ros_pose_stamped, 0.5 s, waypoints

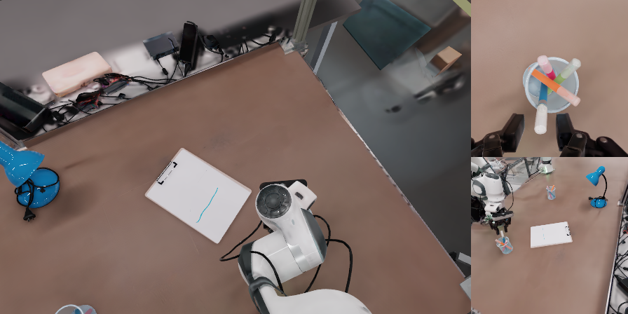R 261 -223 136, -10 -27 -96, -43 -85 29, 38. Camera 190 30 1084, 34 -20 -92, -46 -89 3
pose: {position: {x: 0.2607, y: -0.2230, z: 0.1363}, orientation: {x: 0.963, y: -0.227, z: -0.016, w: 0.146}}
gripper: {position: 0.0377}

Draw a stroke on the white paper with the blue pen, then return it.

pose: {position: {x: 0.2589, y: -0.2292, z: 0.1148}, orientation: {x: 0.963, y: -0.227, z: -0.015, w: 0.147}}
gripper: {position: 0.0374}
